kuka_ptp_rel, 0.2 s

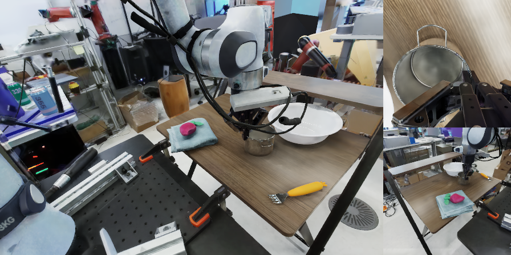R joints -12 32 10 -125 -14 157 -52, 552 -8 60, 0 0 -100, -88 48 0, 5. Camera 180 -333 420, 42 73 -53, 81 -57 -15

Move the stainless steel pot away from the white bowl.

PTP_REL {A1 -0.11, A2 -1.87, A3 0.58, A4 -1.85, A5 0.23, A6 -0.13, A7 0.34}
GRIP(0.2)
